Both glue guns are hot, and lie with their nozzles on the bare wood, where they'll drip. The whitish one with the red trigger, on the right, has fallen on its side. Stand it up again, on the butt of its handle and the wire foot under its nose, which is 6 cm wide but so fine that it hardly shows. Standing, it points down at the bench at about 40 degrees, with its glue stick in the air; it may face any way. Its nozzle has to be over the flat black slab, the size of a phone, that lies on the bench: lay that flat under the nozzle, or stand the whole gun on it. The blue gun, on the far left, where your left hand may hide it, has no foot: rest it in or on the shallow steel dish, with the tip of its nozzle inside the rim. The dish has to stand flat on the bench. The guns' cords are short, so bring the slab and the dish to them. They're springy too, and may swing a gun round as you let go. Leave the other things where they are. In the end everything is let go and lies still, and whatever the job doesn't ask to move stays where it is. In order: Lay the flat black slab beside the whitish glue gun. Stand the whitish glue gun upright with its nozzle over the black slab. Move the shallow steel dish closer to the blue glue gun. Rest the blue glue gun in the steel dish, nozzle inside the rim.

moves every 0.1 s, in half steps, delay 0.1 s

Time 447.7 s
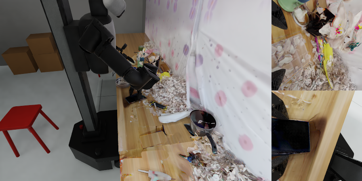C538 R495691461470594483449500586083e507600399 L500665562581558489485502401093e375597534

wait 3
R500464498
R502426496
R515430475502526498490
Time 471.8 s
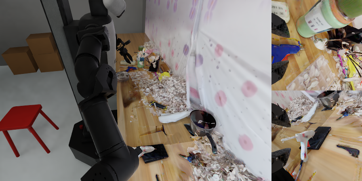C538 R502654329536564568433568472053e468567341 L491670592559579483471500404057e382585569

hold
L512526497
L523554491498502500500
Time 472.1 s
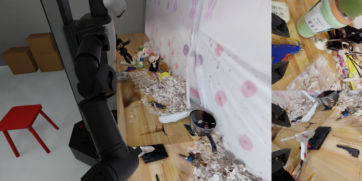C538 R502654329536564568433568472053e468567341 L491671593559579483472501404057e383585569

L523562485498502502495
L521554489498502502495
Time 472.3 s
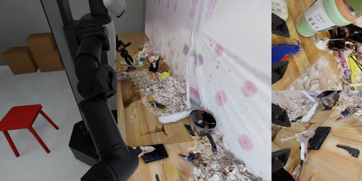C538 R502654329536564568433568472053e468567341 L494676592559579482471500404056e385588570

L521542489
L518536493
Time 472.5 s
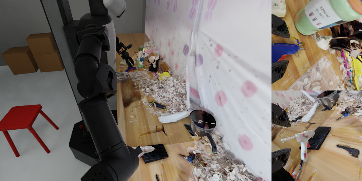C538 R502654329536564568433568472053e468567341 L496681591559579482471499404053e388590571

L516528493
L514526493
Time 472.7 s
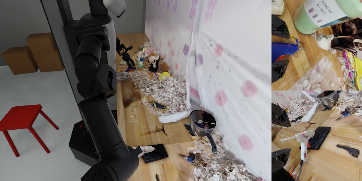C538 R502654329536564568433568472053e468567341 L497684590558579481471499404053e390592571

L510516497500500500460
L504506498500500500460
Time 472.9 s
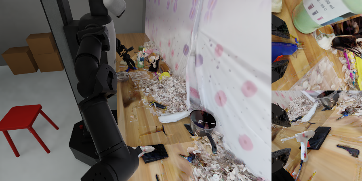C538 R502654329536564568433568472053e468567341 L499686590559579481471499404049e391594572

L500502500502500500460
L498502500502500500470
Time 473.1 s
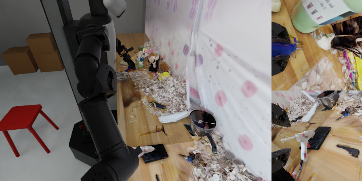C538 R502654329536564568433568472053e468567341 L499687590559579481471499404031e392594572

L498502500500500500470
L496502498500500500470
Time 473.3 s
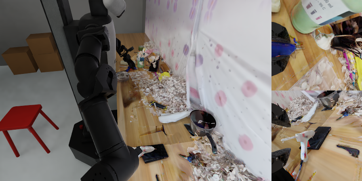C538 R502654329536564568433568472053e468567341 L499687590559579482471500404031e392594572

L496502500
hold
